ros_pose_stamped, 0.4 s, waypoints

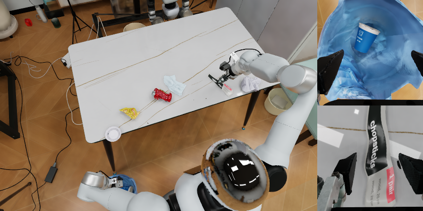R 588 -418 804, 31 10 -94, 32 -95 0, 59. L 281 394 300, -8 -25 -96, -99 17 4, 92. Camera -30 214 1936, 45 -16 -88, -34 -94 0
right_pose: {position: {x: 0.5880, y: -0.4182, z: 0.8038}, orientation: {x: -0.973, y: -0.159, z: -0.164, w: 0.026}}
right_gripper: {position: 0.0592}
left_pose: {position: {x: 0.2813, y: 0.3942, z: 0.3005}, orientation: {x: 0.641, y: -0.756, z: 0.071, w: 0.112}}
left_gripper: {position: 0.0920}

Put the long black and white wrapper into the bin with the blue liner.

right_pose: {position: {x: 0.5941, y: -0.4186, z: 0.7647}, orientation: {x: -0.973, y: -0.162, z: -0.162, w: 0.025}}
right_gripper: {position: 0.0586}
left_pose: {position: {x: 0.2812, y: 0.3942, z: 0.3005}, orientation: {x: 0.642, y: -0.756, z: 0.072, w: 0.111}}
left_gripper: {position: 0.0924}
